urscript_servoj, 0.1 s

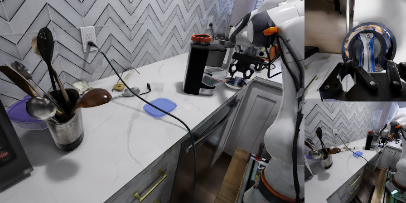R joints -39 32 -33 -92 23 115 12, 606 289 30, -7 4 -100, 3 100 4, 61. Camera -510 156 469, 70 47 -53, 59 -81 6
servoj([-0.6851, 0.5529, -0.5716, -1.5988, 0.4064, 2.0033, 0.2097])
rq_move(79)

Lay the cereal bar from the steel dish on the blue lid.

servoj([-0.6809, 0.5346, -0.5681, -1.6350, 0.4089, 2.0420, 0.1944])
rq_move(199)
